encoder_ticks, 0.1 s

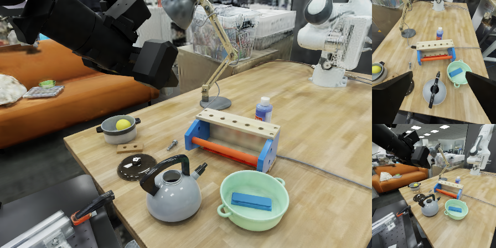R joints 0 69 74 -44 0 -1, 351 0 341, 77 0 -64, 1 -100 1, 86. Camera 96 -318 471, 63 61 -49, 68 -74 -5
2048,2837,2889,1545,2047,2039,86

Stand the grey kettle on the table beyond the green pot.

2052,2841,2877,1556,2052,2047,86
